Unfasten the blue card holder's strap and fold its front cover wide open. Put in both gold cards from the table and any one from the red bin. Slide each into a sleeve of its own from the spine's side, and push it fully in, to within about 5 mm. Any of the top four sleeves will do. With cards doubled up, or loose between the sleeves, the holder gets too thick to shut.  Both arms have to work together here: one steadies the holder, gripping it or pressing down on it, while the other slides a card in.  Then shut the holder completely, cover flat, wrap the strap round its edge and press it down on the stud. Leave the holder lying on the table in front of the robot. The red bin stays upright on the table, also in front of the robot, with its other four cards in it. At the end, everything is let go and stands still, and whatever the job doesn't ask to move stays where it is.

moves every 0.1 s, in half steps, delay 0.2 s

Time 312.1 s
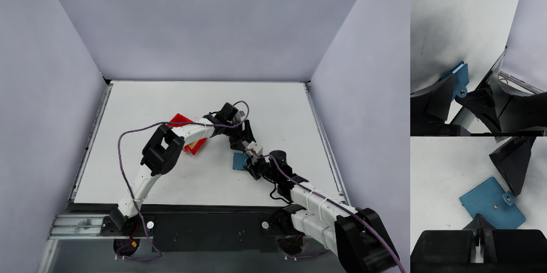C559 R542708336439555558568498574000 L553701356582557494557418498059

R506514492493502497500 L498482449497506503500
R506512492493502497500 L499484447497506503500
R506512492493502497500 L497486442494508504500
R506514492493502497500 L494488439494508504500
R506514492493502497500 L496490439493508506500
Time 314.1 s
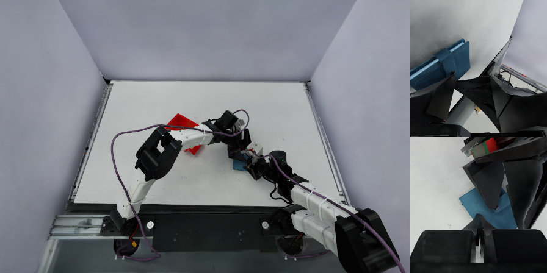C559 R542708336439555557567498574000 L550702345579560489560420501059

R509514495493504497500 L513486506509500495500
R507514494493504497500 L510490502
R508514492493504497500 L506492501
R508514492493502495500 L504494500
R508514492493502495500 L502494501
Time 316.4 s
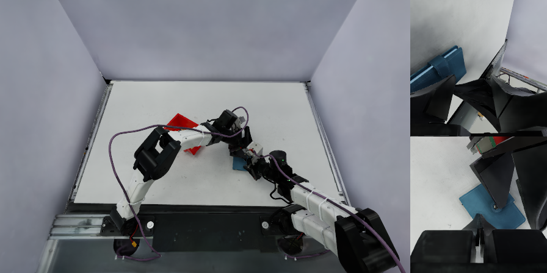C559 R542708336439555557567498574000 L552699346583555493555417495059

R507514494493504495500 L488552488492500508500
R509514495493504495500 L488552488492500508500
R507514494493504495500 L489546489492500508500
R508514492493502497500 L492536492493500506500
R507512494493502497500 L497528497494500504500
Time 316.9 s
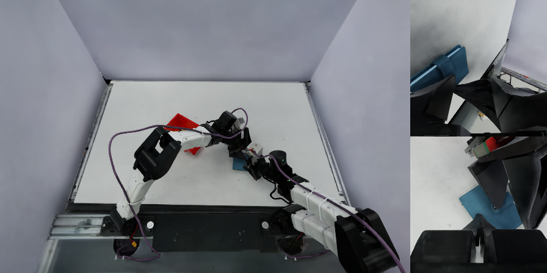C559 R542708336439555557567498574000 L551702345582556493556417496059

R507512494495502496500 L497524497496500505500
R506514492493502495500 L495524496496500505500
R506514492493502495500 L495524496495500507500
R509514495493504495500 L494522498495498507500
R509514495493504495500 L493524497495498507500
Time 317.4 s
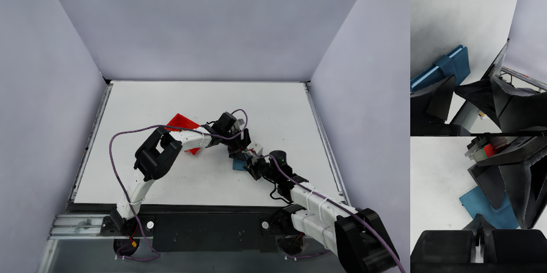C559 R542708336439555557567498574000 L551702345583555492555417495059

R509488495493504495500 L493498497495498507500
R509464495493504495500 L494472498495498507500
R512440492493504495500 L488448497495498507500
R512420497 L484426497495498507500
R524386510 L455404498498500506500
R531354524514502504500 L428380502
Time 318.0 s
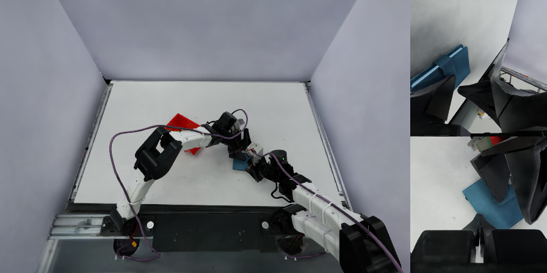C559 R544707331441563551568504574000 L551702345582557491557418497059

R524374530519500506500 L424370504
R508410523519496506500 L427380512505500493500
R491446516516492503500 L440406509503500493500
R489450521518492503500 L451438497
R488444532524494504500 L459450489
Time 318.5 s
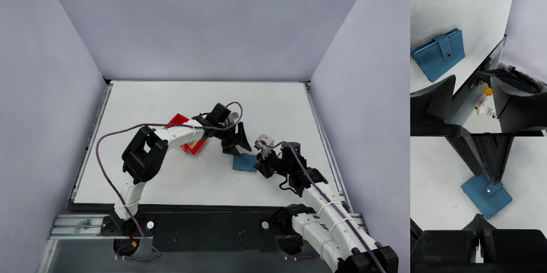C559 R550695330444565551571506571000 L542689347581558493558419497059

R486438538528494506500 L465444491
R487440540528496506500 L467434497502504494500
R489452535524498506500 L467428501503502493500
R492466525518498503500 L467428501504502491500
R496480515512500503500 L470432500504502491500
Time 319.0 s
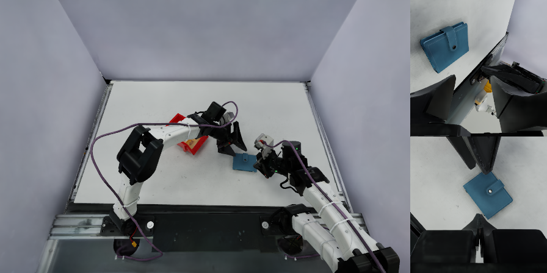C559 R549691332442562553569503572000 L538689345579561491561421499059

R497490507 L475436498503502493500
R498496504 L480442496503502493500
L482446497503504493500
R501504498 L484444497503502493500
R502506496 L484444497503502493500
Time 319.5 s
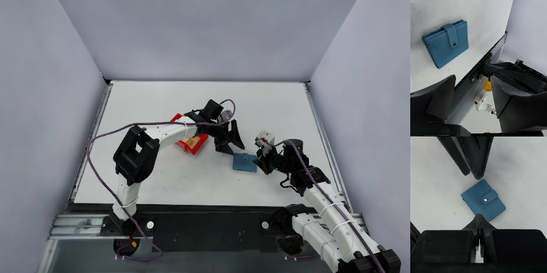C559 R548688334441558556568499573000 L536688346579560491561420499059

R502506496 L487448499503502493500
R501506498 L491460501505502493500
R503506499 L498480499
R503506497
R503506499 L504504502
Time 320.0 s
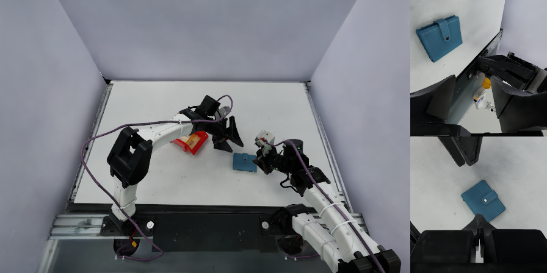C559 R548688334441558556568499573000 L533680345581558491558418497059

R503506499 L503504503
R503506499 L503504503
R503506499 L503504503
R503504499 L503504503
R503506499 L503504503
R503506499 L503502503
R503504499 L503502503
R503504499 L503502503
R501504498 L503504503
R501504498 L502506501
R501504498 L502506501
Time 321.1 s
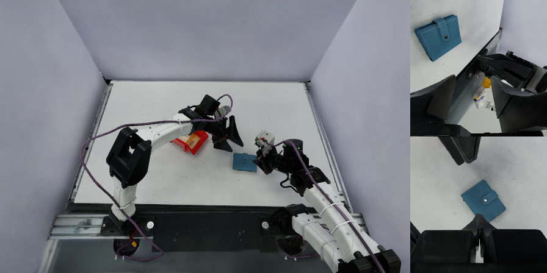C559 R548688334441558556568499573000 L533680345581558491558418497059

R501504498 L502506501
R501504498 L502506501
R501504498 L502506501
R501504498 L502504501
hold
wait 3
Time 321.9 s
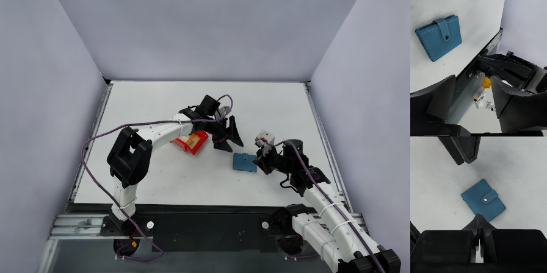C559 R548688334441558556569499573000 L534680345581558491558418497059

R501500498498500499540
R501500498498500499540
R500500500498500499540
R500498500500500500512
R499496502500500500508
R499496502
R499496502
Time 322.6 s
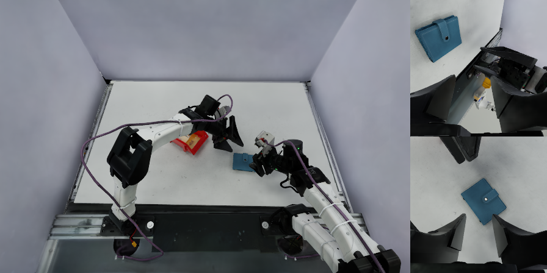C559 R548689334441558556569500573049 L534680345581558491558418497059

R499494502
R499494502
R499494502
R499494502
R499494502
R499494502
R498494504
R498494504
R498494504
R499496502
hold
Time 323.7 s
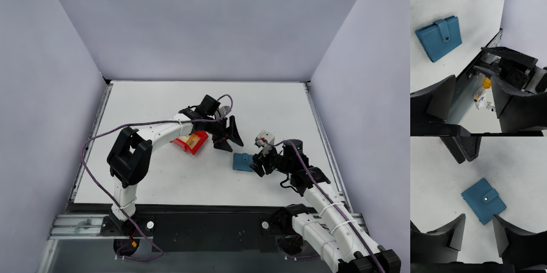C559 R548688334441558556569500573049 L534680345581558491558418497059

hold
hold
hold
hold
hold
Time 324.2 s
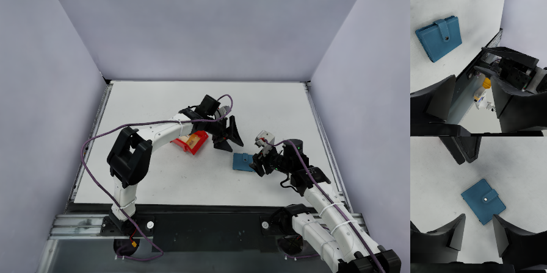C559 R548688334441558556569500573049 L534680345581558491558418497059

hold
hold
hold
hold
hold
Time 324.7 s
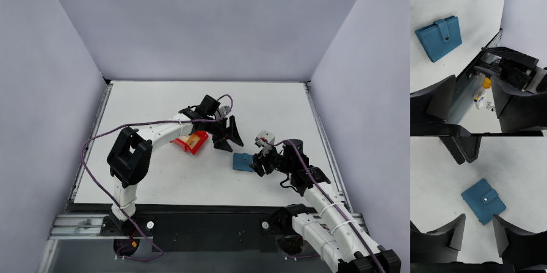C559 R548688334441558556569500573049 L534680345581558491558418497059

hold
hold
hold
hold
hold
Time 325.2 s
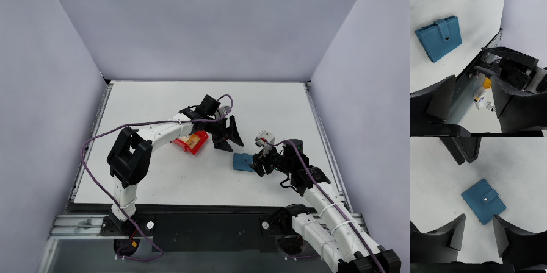C559 R548688334441558556569500573049 L534680345581558491558418497059

done
